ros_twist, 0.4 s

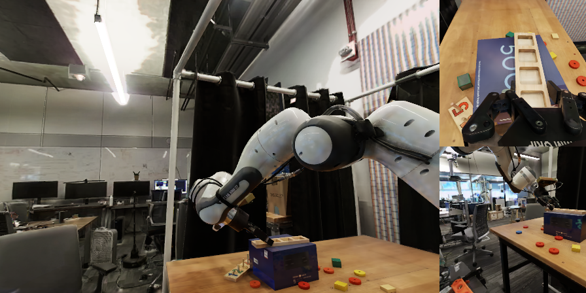R 640 6 139, -16 -79 -59, -98 20 1, 53. Camera -66 501 370, 90 -40 15, -40 -92 -3

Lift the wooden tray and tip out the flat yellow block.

twist: {linear: {x: -0.001, y: 0.004, z: 0.004}, angular: {x: 0.00, y: 0.00, z: 0.00}}
gripper: {position: 0.018}
